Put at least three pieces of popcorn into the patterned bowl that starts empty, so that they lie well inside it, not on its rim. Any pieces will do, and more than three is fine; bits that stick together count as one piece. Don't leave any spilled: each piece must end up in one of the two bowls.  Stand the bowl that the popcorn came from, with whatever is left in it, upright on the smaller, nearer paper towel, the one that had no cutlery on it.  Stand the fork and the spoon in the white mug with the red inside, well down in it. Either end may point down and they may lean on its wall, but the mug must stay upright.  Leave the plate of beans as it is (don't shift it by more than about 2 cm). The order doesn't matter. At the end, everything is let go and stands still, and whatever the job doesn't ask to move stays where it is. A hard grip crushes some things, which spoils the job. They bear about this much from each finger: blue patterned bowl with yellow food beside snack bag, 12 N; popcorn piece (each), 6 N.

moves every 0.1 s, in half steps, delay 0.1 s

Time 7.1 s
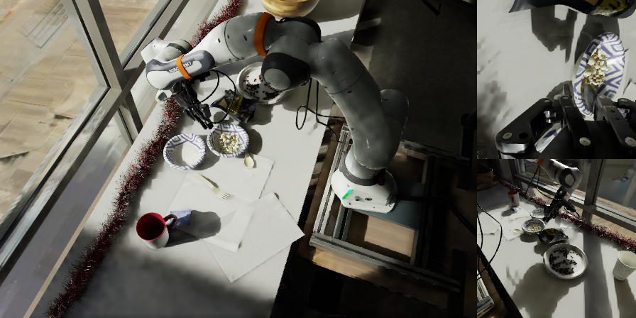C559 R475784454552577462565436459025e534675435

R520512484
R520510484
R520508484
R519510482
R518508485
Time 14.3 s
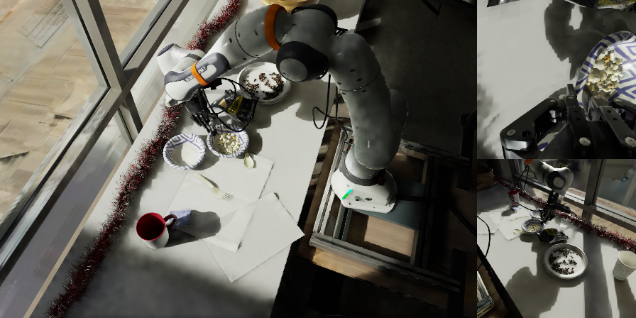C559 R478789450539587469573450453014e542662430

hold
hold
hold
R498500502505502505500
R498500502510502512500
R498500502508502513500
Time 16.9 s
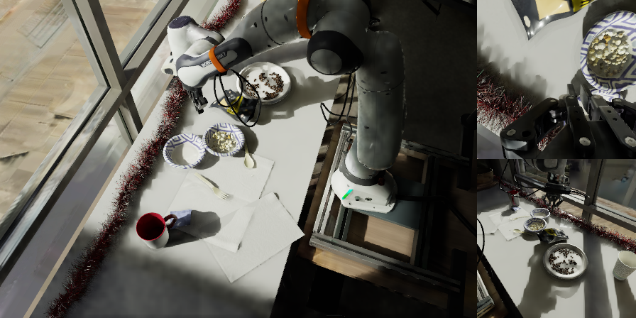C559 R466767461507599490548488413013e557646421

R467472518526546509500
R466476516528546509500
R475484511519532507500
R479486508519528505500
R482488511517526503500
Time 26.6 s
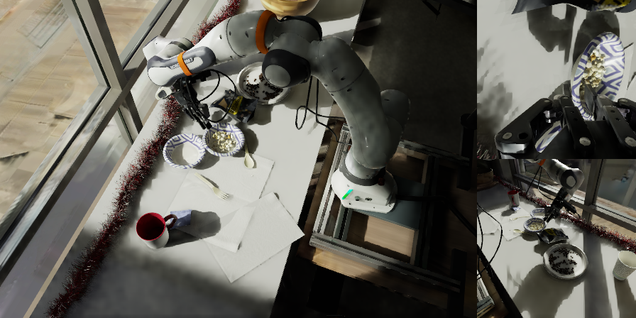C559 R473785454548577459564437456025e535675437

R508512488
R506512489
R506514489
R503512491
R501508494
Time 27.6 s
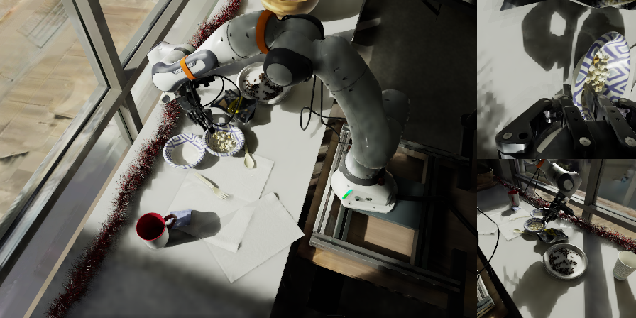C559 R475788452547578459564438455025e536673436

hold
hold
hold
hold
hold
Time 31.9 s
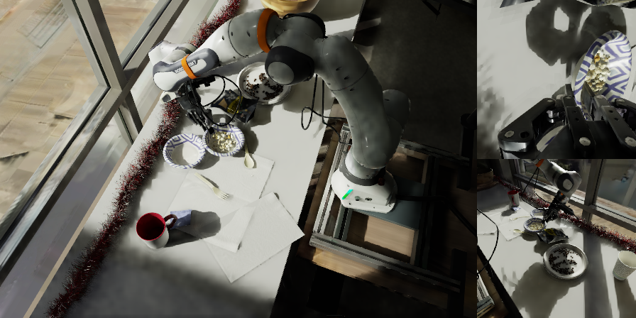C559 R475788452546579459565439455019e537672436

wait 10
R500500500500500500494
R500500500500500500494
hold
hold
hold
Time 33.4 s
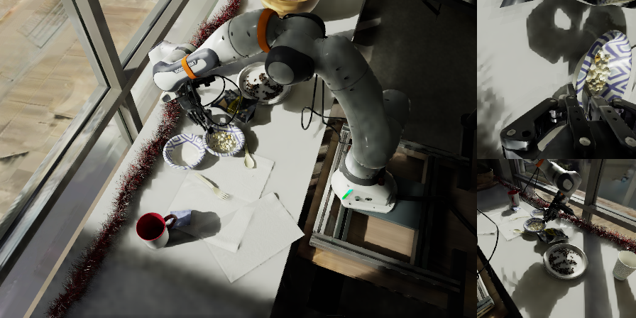C559 R475788452546579459565439456013e537672436

hold
hold
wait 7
R498502502507500507500
R498502502513502516500
R500500500513502514500
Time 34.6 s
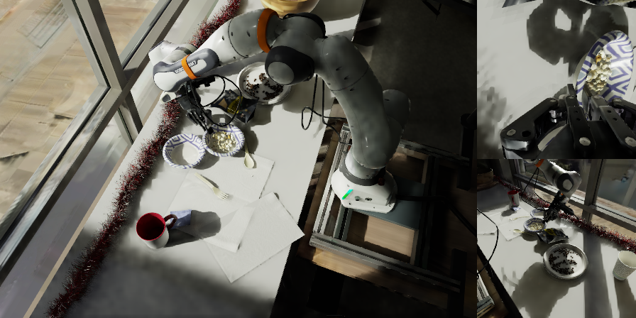C559 R475789452545580459566440455013e537672436

R506494497510500510500
R508494497505500505500
R508494497
R508494497
R506494497
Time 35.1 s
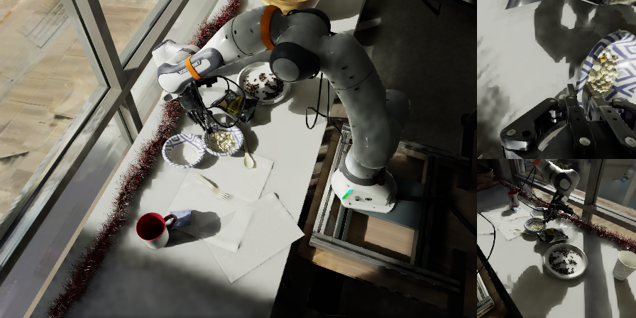C559 R474789452540584462569445452014e539668435

R506494497
R504494497
R502494500
R500496500
hold
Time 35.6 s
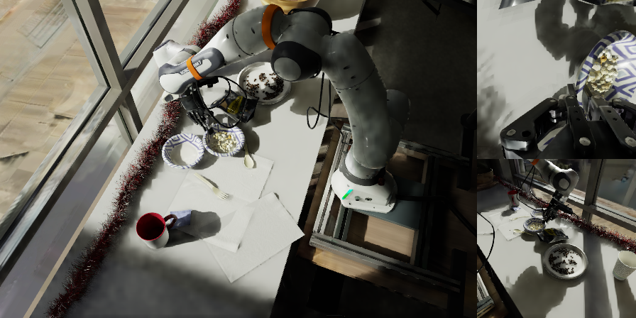C559 R475788452540584463569446452013e540667434

hold
hold
hold
R498502502507500507500
R498502502513500516500
R500500502513500514500
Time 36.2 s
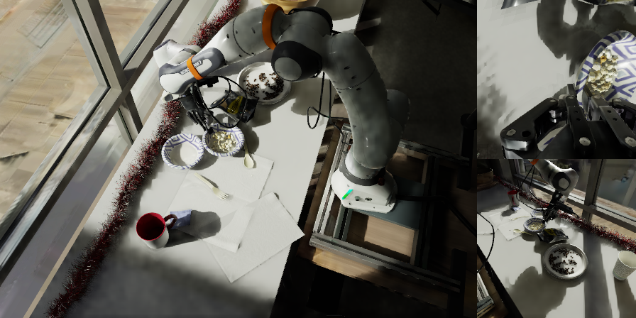C559 R475789452538585464570448451014e540666434

R506496499510500508500
R506498499505500505500
R506500501
R504502501
R504502501
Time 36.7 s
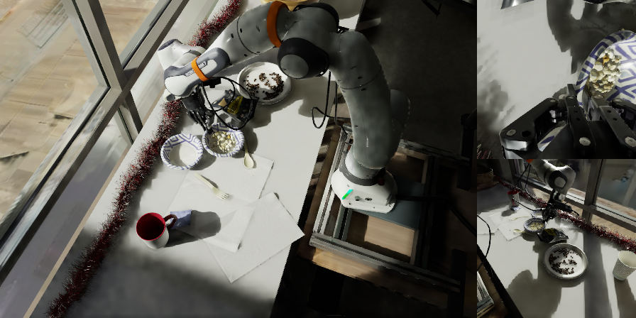C559 R475788452534588467572454449014e543662432

hold
hold
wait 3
R498484502502500498500
R499470504501500494500
R499454504503500491500
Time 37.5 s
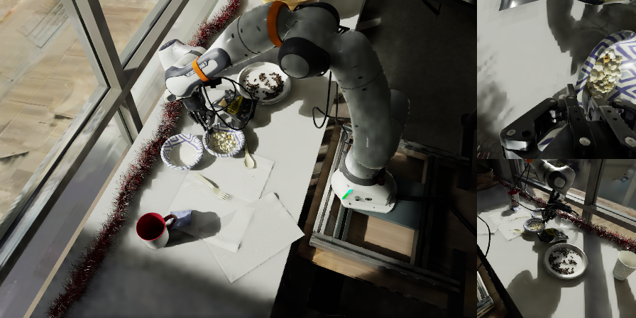C559 R475788452533589468572454449014e543661432

R499442504502502489500
R496450503503502491500
R494466501501504492500
R496480501501504494500
R496490499501504494500
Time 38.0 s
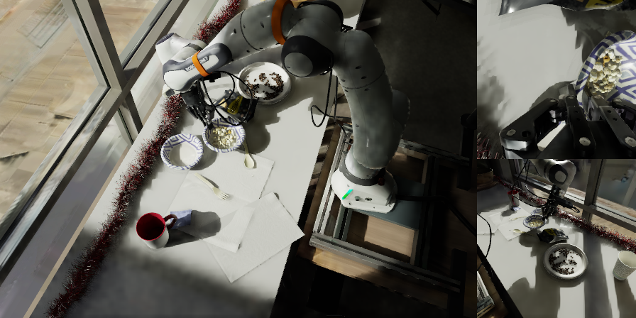C559 R475781453535588468572453449014e545659431

R496492499501504494500
R496492499501504494500
R496494501501502494500
R494498501
R494502503
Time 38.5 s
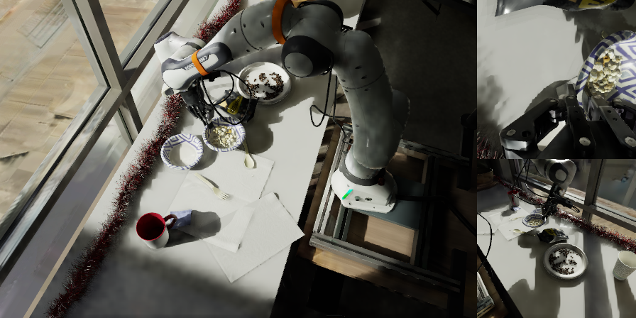C559 R475780452537587468570452448014e545659431

R496506503
R498508502
R498506502
hold
hold
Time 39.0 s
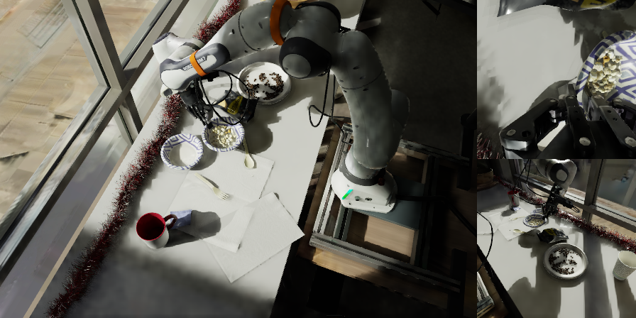C559 R475781453537587468570451448014e544660431

hold
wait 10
R491474508503510504500
R481448518505520507500
R474438525513530514500
R468436526518538521500
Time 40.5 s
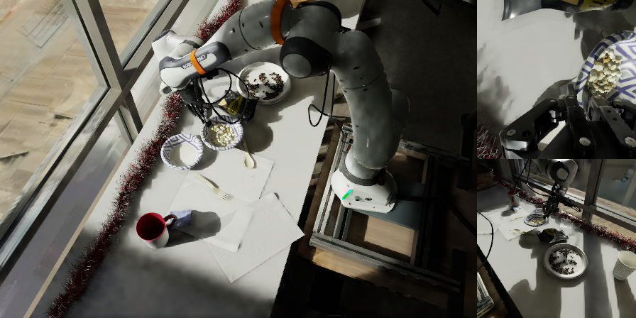C559 R473778454535588469568453444014e545659431

R465446523521542525500
R471458518523544526500
R476468514523546524500
R478474512524548522500
R477478510524548520500
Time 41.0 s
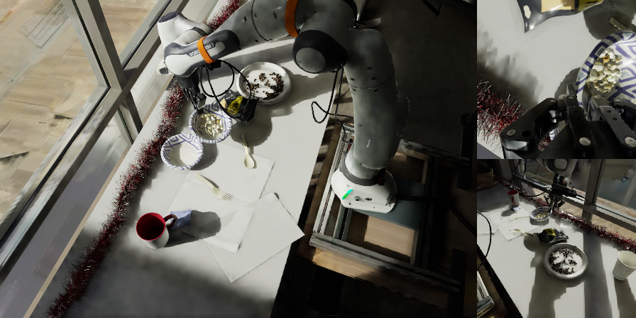C559 R466768461517596477558471424014e551652428

R475478509524548518500
R473480509526548518500
R474480511527548515500
R474482511529548513500
R475482511530546511500
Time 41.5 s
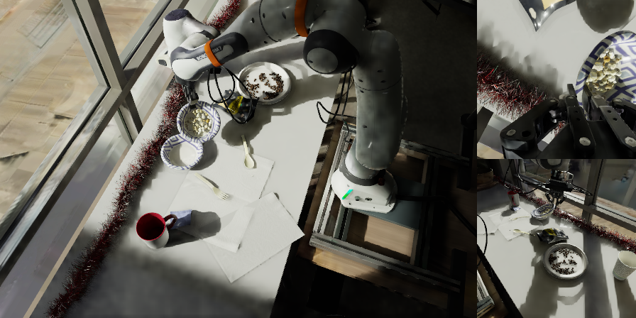C559 R460764464503599490536489407014e555647423

R485488507522534508500
R487490504522530508500
R487492506519528507500
R487494508519528507500
R491496504515520505500
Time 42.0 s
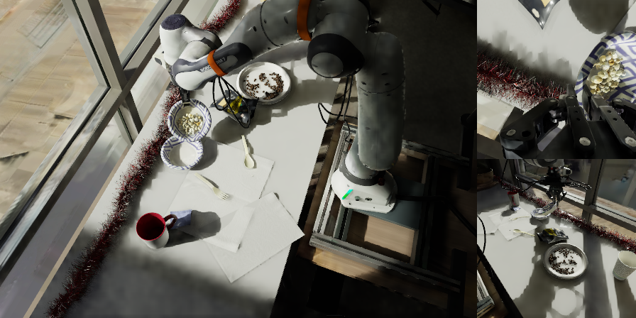C559 R455761465499600505516505401014e556646419

R490496502515520505500
R490496502517520505500
R488496502519520505500
R486496501519520505500
R490498500513514506500
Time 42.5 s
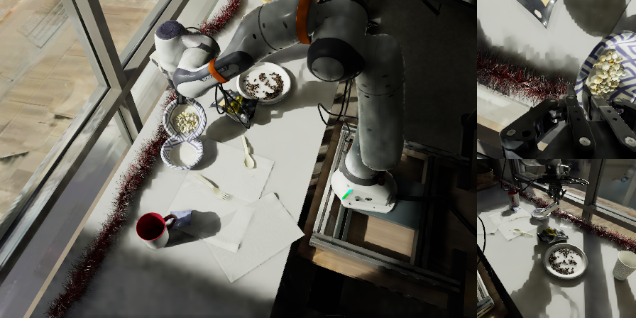C559 R453760466499599515506515401014e555646417

R492500501509510504500
R496502503505506505500
R499504504503504504500
R499504504
R498504502
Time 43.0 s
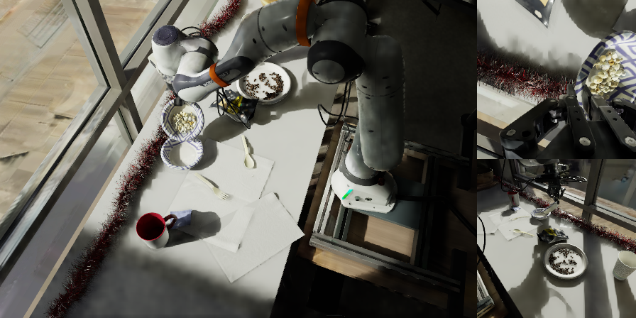C559 R452759465499598519501519402014e555646416

R498504500
R500504498
R502504498
hold
hold
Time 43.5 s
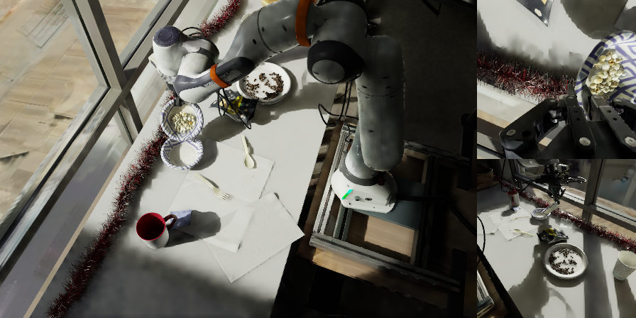C559 R452760466498598519500519402014e555646416

hold
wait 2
R498490490516500501500
R496480478533500500500
R497476462543500500500
R499474447547500500500
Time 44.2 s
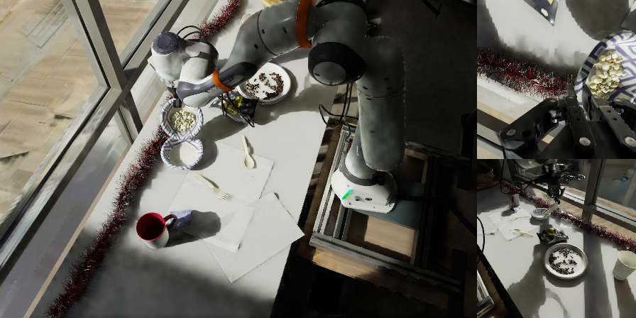C559 R451759465498596529500529404014e555646414

R503476451543500500500
R509478460538502499500
R513480469536504498500
R514480475536504498500
R512482476536504498500
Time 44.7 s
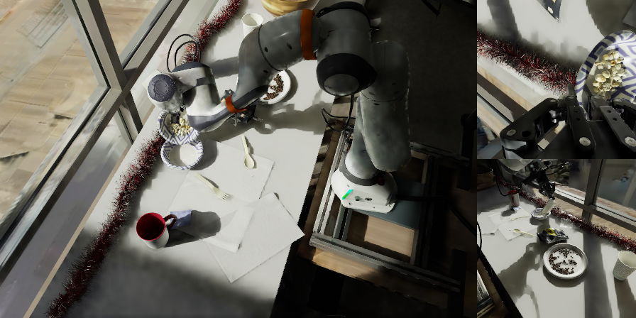C559 R450755456497584554501554416014e556644406

R511484472536504498500
R509484470536504498500
R506486468536502498500
R503490473534502498500
R502496477532504496500
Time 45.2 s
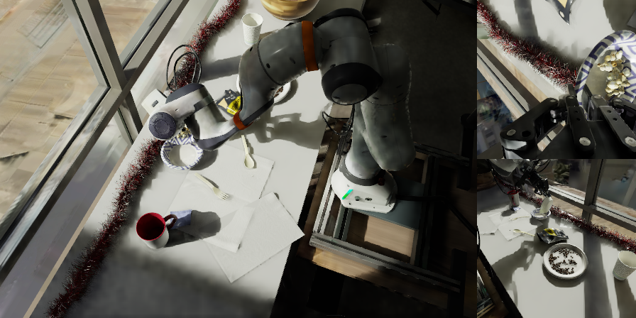C559 R451752449497570571501571430014e556644401

R499498484528504497500
R497500492520504496500
R493498495518504497500
R493496495518504497500
R491494494520504496500
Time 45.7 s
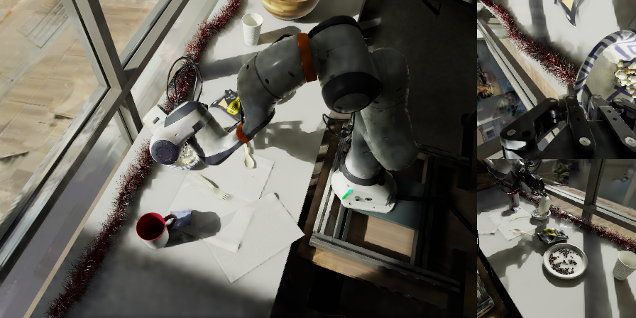C559 R452751444497560580501580440014e554646396

R490496488520504498500
R490498490518504497500
R489500494512504498500
R490502502508504497500
R489500506506502497500
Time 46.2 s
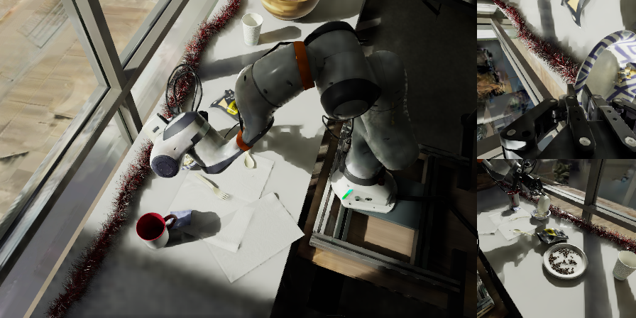C559 R452751442497554584501584446014e553647394

R491500508506502497500
R491500508506504497500
R493502505
R492504501
R496504499
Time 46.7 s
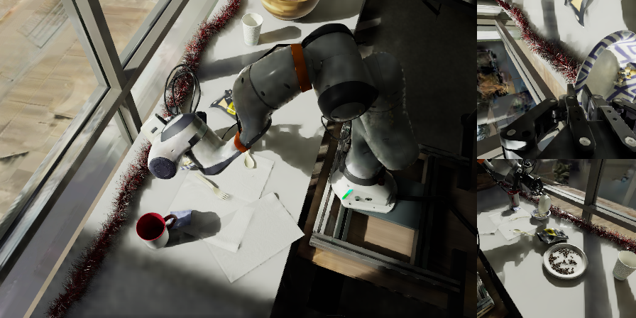C559 R451750443498551586500586449014e551648393

hold
hold
R504500497
R504500497
R506500497
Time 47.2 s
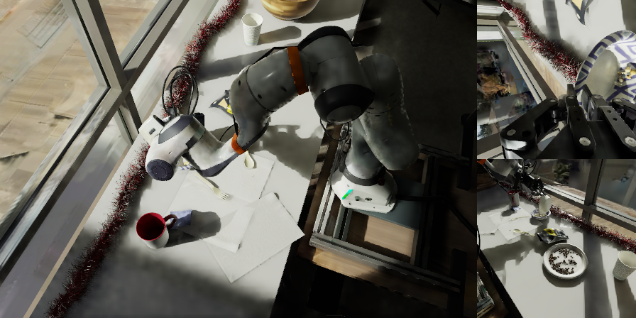C559 R451751443499550586501586450014e550649393

R506500499
R504498499
R504498499
R502498500
R502496500
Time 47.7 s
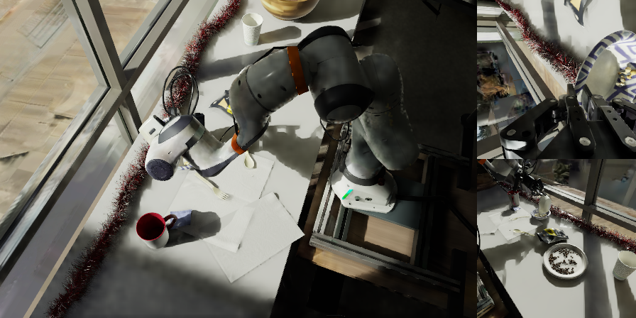C559 R451751443499551586500586449014e550649393

R502496500
R502496500
hold
hold
hold
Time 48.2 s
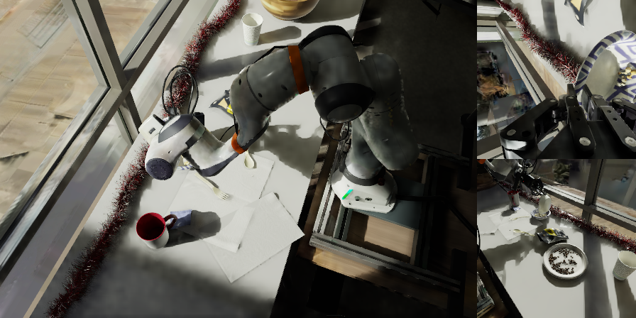C559 R451751443499551586501586449014e550649393

R504502499
R504502499
R510502510482498501500
R516500521465500500500
R521498529452498503500
R524494534446498504500
R528498530442496504500
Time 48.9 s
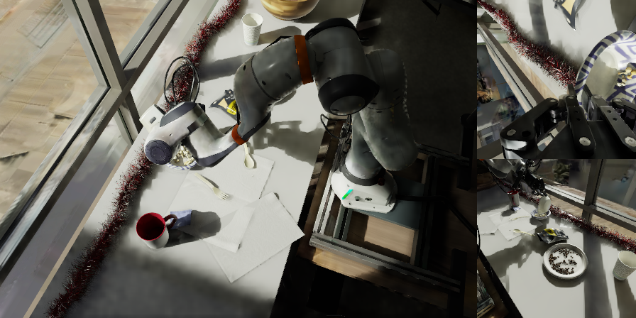C559 R452751445501564577501577436014e554646397

R531506523442496504500
R529516515442496504500
R528522509444496504500
R527526505444496504500
R527530503446496504500
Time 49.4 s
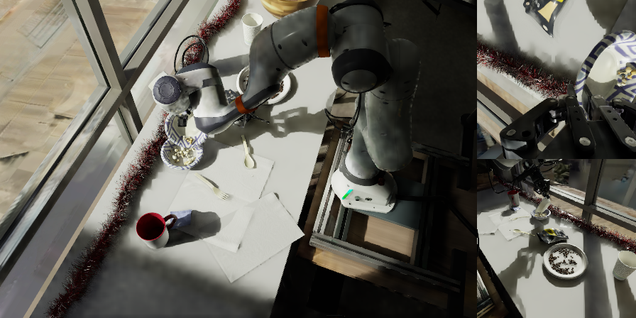C559 R458752451500588548500548412014e563640406

R526532499446496504500
R526536497446496504500
R527538491446496504500
R526540487448496503500
R529544481448498503500
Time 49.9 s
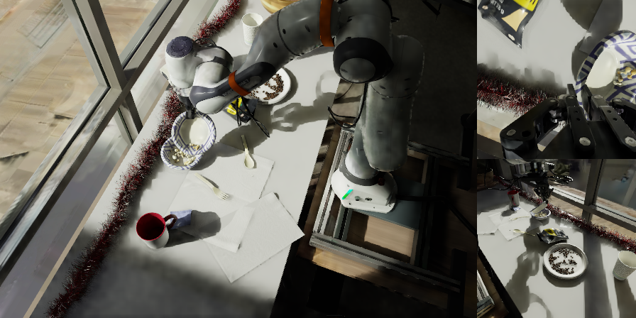C559 R464759449499600509502509400014e566639411

R530548476448498503500
R535554467447498501500
R538558461447496499500
R542560450451496497500
R542560442455496496500
